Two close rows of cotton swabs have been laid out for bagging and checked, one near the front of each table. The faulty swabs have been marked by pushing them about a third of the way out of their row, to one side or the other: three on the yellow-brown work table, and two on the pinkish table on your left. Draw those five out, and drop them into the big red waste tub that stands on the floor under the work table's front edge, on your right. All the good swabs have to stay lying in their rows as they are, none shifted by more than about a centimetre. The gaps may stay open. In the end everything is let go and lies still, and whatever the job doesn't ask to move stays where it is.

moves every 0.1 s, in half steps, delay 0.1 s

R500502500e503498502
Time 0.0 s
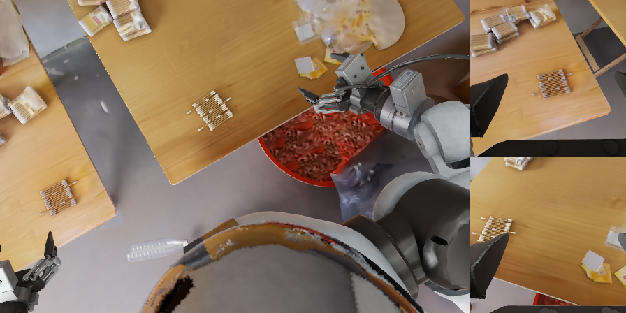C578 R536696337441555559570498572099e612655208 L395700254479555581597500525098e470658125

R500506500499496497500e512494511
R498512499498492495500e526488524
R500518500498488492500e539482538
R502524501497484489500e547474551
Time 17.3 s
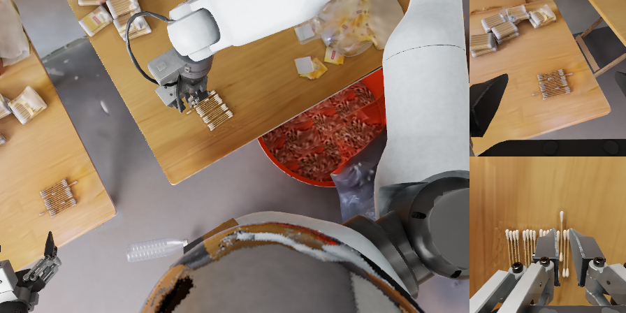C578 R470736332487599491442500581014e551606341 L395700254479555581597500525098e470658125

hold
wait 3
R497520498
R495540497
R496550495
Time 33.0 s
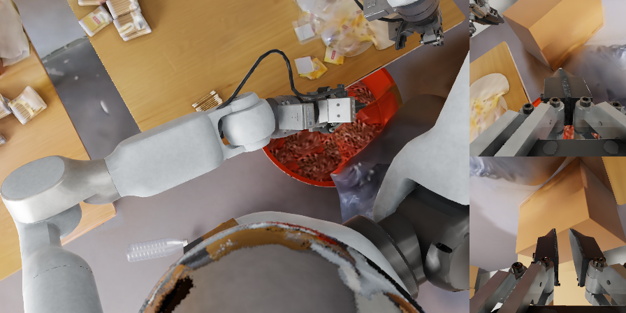C578 R615713361562579501504496600014e577570326 L567706321586545525509535407002e422661264

hold
L502496501502500501514
L500494500502500501513
L500494500500500500511
hold
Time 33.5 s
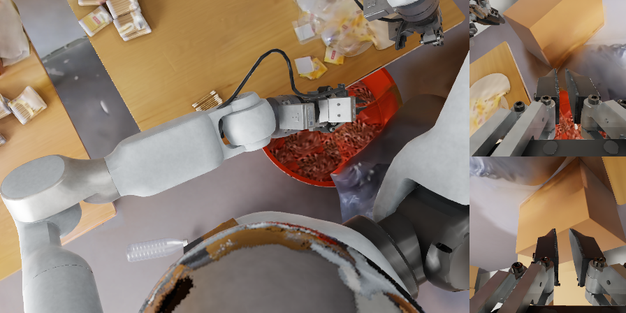C578 R615713361562579501504496600014e577570326 L567706321586545526509536407013e422661264

hold
hold
L491498504e494504494
L465500517498496499500e482514479
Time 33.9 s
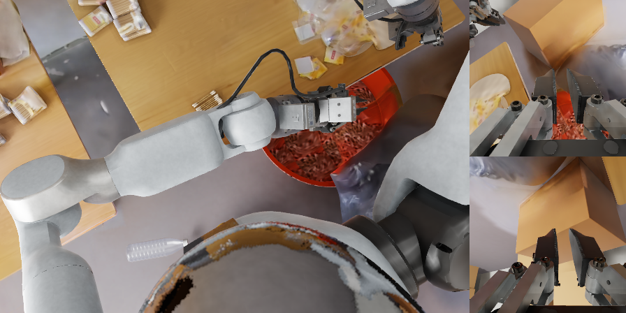C578 R615713361562579501504496600014e577570326 L567705321586545525509536407015e421662263

L429506533496490500500e465528455
L387516547493486501500e449540431
L344528550491482504500e440544407
L297548547489478508500e432544384
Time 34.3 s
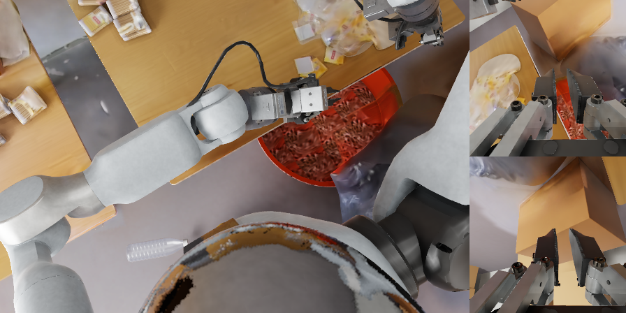C578 R615713361562579501504496600014e577570326 L549708328583547530515533407015e414667253

L257568529488476514500e432540364
L220586502484474521500e433530348
L191598463477472529500e439514338
L170600421473470533500e446496335
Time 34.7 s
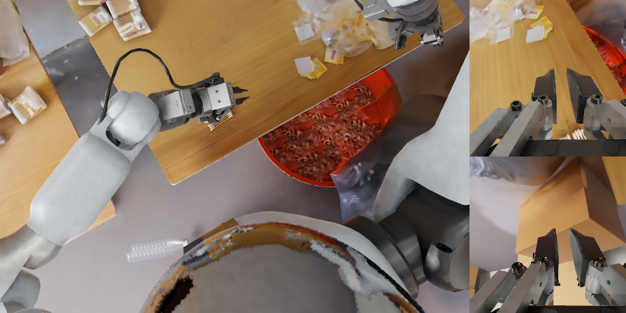C578 R615713361562579501504496600014e577570326 L496724332570561537527526407015e400673226

L304556441482482520500e470494401
L304548416480484523500e476482404
L251552363471484532500e473468380
L295542399476482526500e476470408
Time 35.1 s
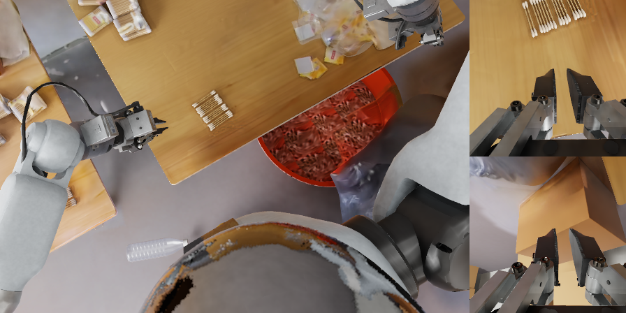C578 R615713361562579501504496600014e577570326 L446738314551579534535517408015e393671202

L328516393478486522500e484466422
L297508346469486531500e484452406
L249494321465478538500e480434397
L320474351471484527500e487444424
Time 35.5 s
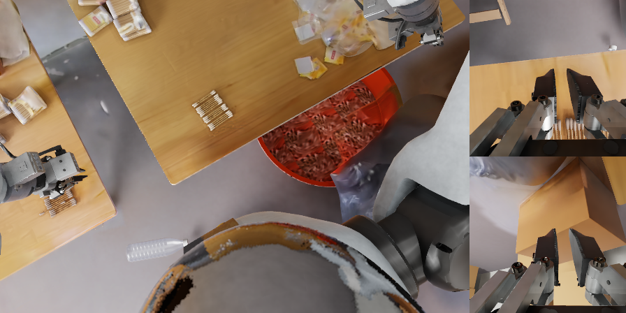C578 R615713361562579501504496600014e577570326 L402742287529593521544507410015e388662182

L375472384477490521500e493456448
L430480433486494513500e496474470
L478492474495498504500e500490488
L498500492
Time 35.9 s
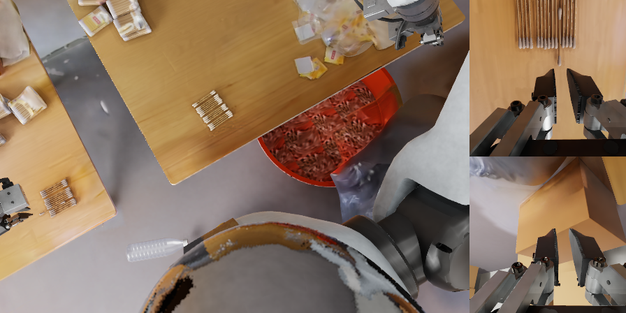C578 R615713361562579501504496600014e577570326 L379737267515598510549501413015e386654172

hold
hold
hold
L502518501
L505538503
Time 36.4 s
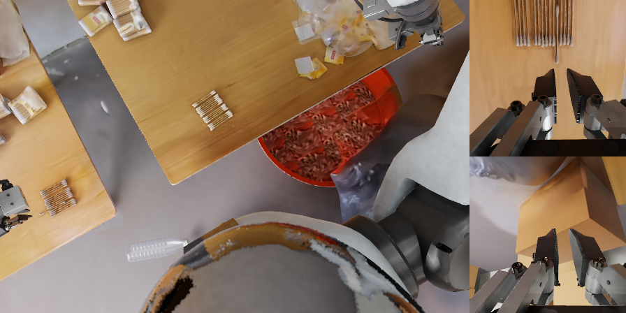C578 R615713361562579501504496600014e577570326 L379738267515598509549501413015e387654172

L508552502
L507552499e496500511
L504542500e490490510
L501530498
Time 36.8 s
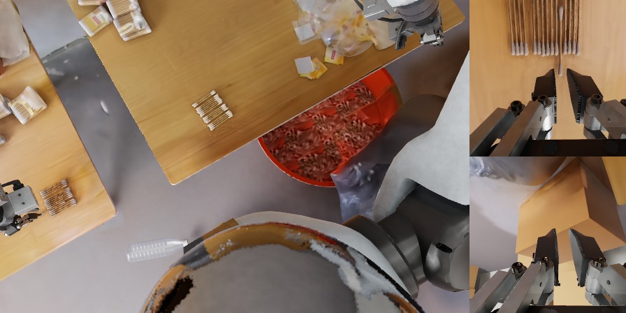C578 R615713361562579501504496600014e577570326 L380747268515598510549501413015e387656173

L500518500
L502514501
L501508498500500500485
L501506498500500500485e495492502
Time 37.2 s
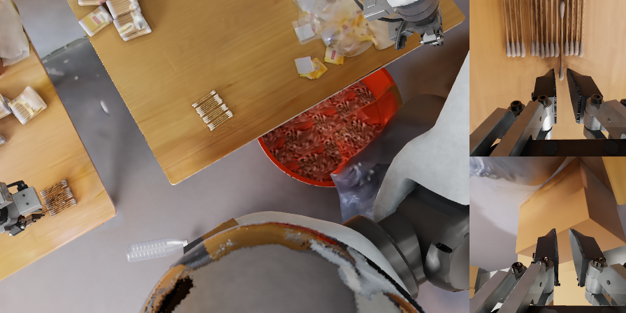C578 R615713361562579501504496600014e577570326 L380750268515598510549501413012e387656174

L501504498498500499492e494492503
hold
hold
hold
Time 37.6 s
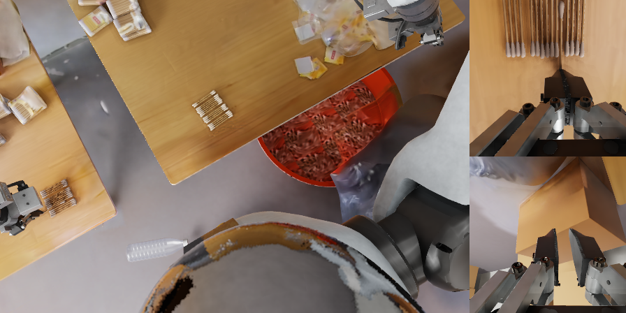C578 R615713361562579501504496600014e577570326 L380750268515598509549501413002e386655175

L501494498
L501488498
L500468500
L498450503
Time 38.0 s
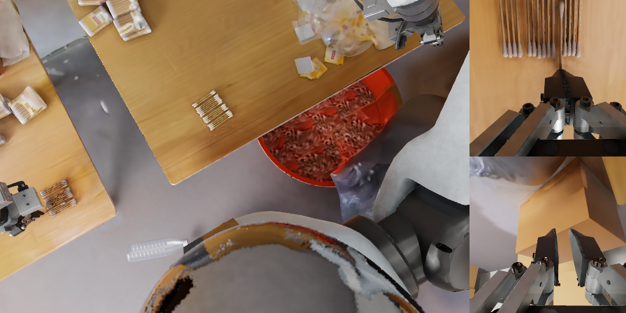C578 R615713361562579501504496600014e577570326 L381749267516598508549499413002e386654174

L497440505
L500440504e483458493
L500462504e486466497
L498486503
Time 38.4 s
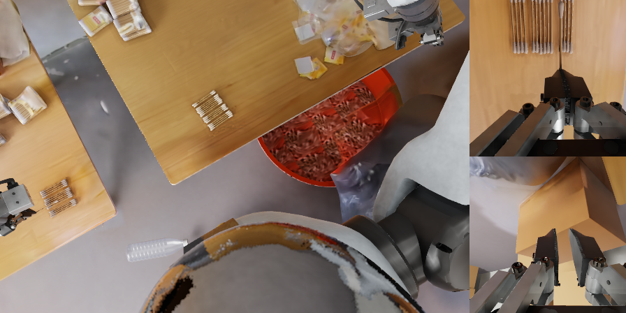C578 R615713361562579501504496600014e577570326 L380739267516598509550500413002e384649173

hold
hold
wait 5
L512504511503500499499e500504504
L550514542508502490499e503520520
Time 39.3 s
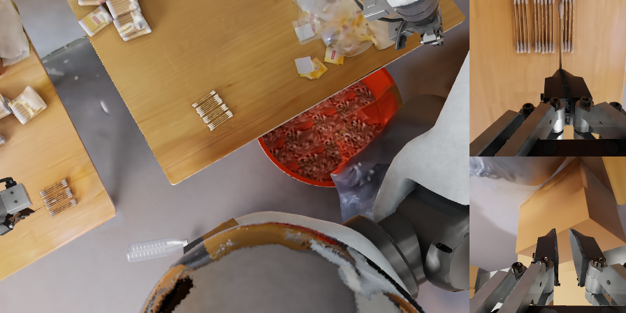C578 R615713361562579501504496600014e577570326 L381738268515598509549500413002e383648174

L605524584514504478499e505540544
L657528622521504471499e509556567
L698522645524506465499e515564588
L740506657524508461499e521568610
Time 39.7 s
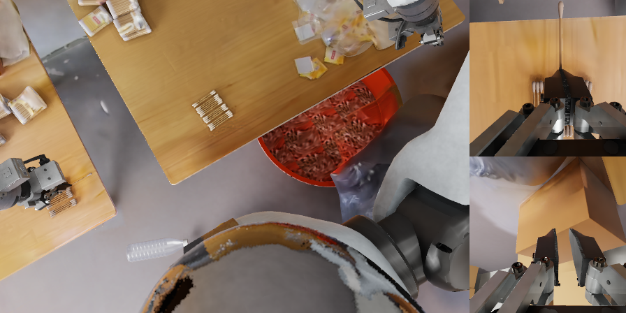C578 R615713361562579501504496600014e577570326 L405742287531593521548503412002e385656184

L770484657522510457499e531566629
L791464647519512458499e541556644
L803448626517514461499e550544656
L803438593511516467499e560526659
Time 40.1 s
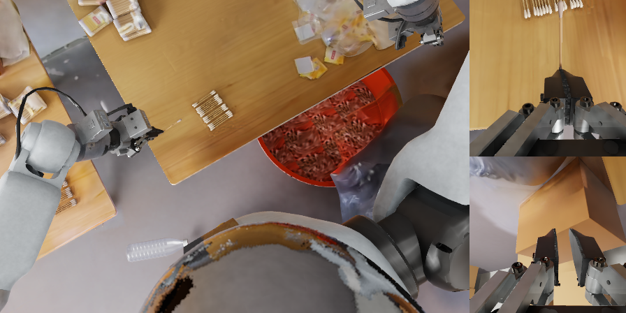C578 R615713361562579501504496600014e577570326 L470735322562572531542503409002e393668214

L790436559506518473499e570510658
L771440528504518481499e576494650
L740452501501518489499e578482635
L707464478500518496499e578474619
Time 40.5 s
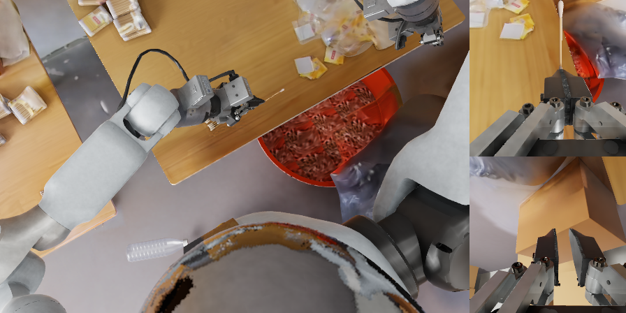C578 R615713361562579501504496600014e577570326 L520723329575561526533500406002e406670241

L668478470502516501499e572468600
L629490466503512504499e562470578
L589498472502510505499e549476555
L548502483500506504499e530484533
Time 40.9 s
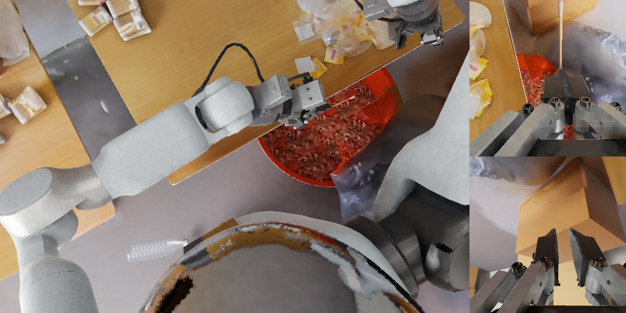C578 R615713361562579501504496600014e577570326 L553718323577560519523501403002e419665259

L516502495e511492513
hold
hold
hold
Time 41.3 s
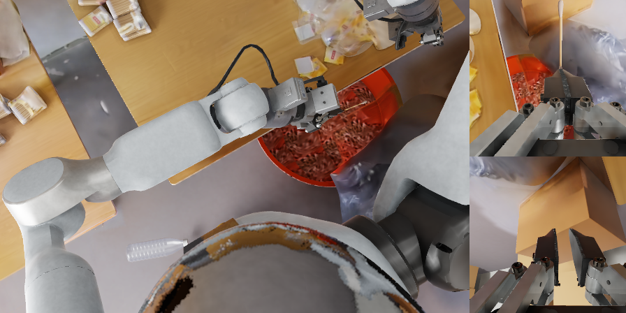C578 R615713361562579501504496600014e577570326 L557718321577561517521501402002e422663263

hold
L499498502500500500514
L499494502500500500513
L493488501500500500540
L489482499500500500540
L480466495501500498540e472470505
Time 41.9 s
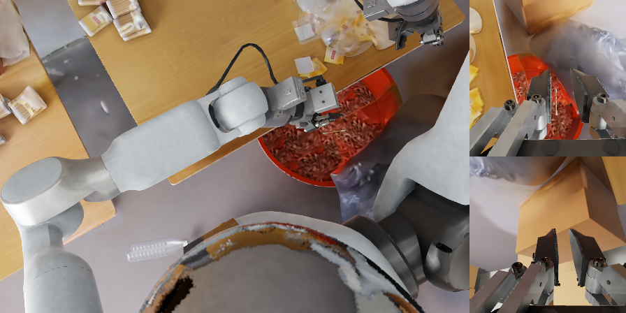C578 R615713361562579501504496600014e577570326 L556718322577562518522501402030e421662263

L475452491501500498540e465460506
L470446492502502501540
L473444487500502500534
L473440492501502498520
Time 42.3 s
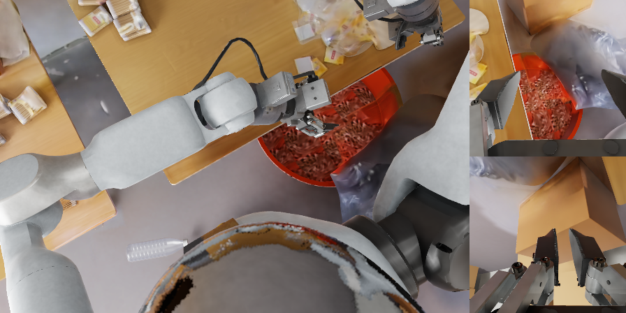C578 R615713361562579501504496600014e577570326 L550709321576562518522501402084e415655263

L472442489501502498508e463450500
L475450491e468444505
L479460493
L490480492
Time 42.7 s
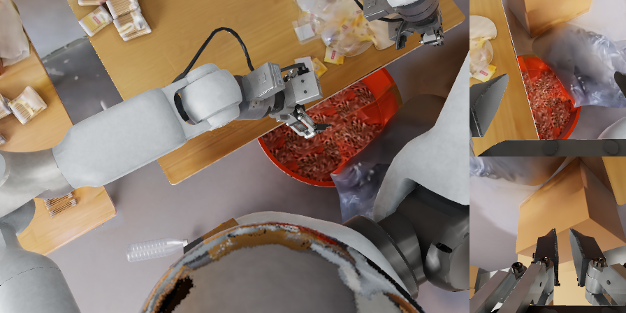C578 R615713361562579501504496600014e577570326 L544699319577562518522501402098e408647263

L500490496
L504496497
L504496497
L502496497
L504496497
hold
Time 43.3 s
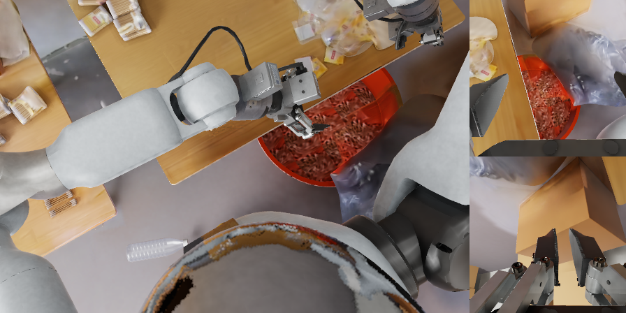C578 R615713361562579501504496600014e577570326 L543698319577562518522501402098e407646263

hold
hold
hold
hold
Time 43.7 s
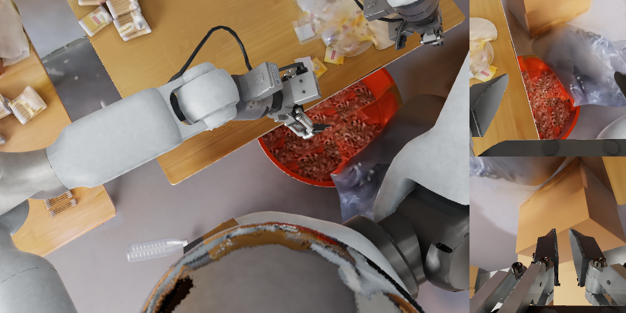C578 R615713361562579501504496600014e577570326 L544698319577561518521501402098e407646263

hold
hold
hold
hold
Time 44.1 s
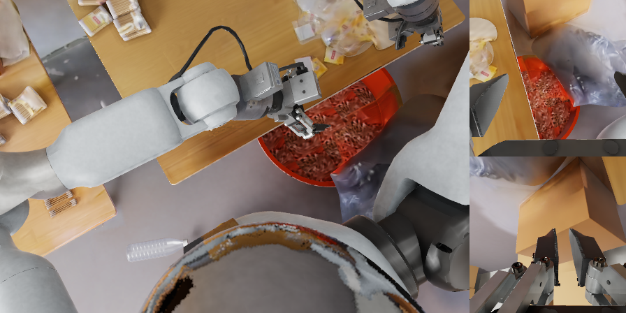C578 R615713361562579501504496600014e577570326 L544697319577561517521501402098e407646263

hold
hold
hold
hold
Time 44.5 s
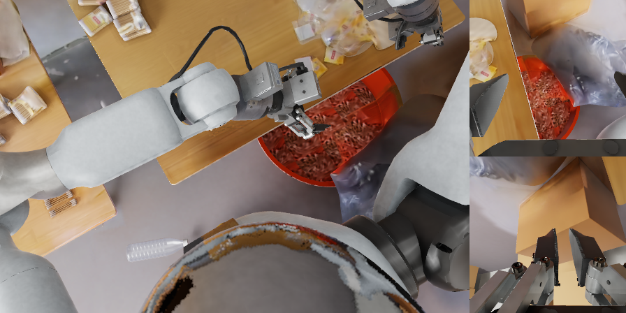C578 R615713361562579501504496600014e577570326 L544697319577561517521501402098e407646263

done
